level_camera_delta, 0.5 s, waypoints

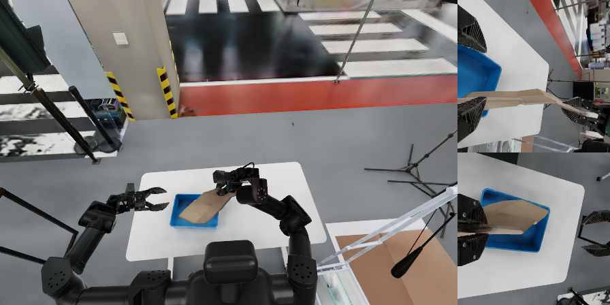R -60 937 493, -55 83 11, -15 -22 96, 10. L -323 988 482, 85 41 34, 38 -1 -93, 65. Camera 1298, 0 78 62, 100 1 0

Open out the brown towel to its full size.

R553424518490511491490 L574466508503517490501
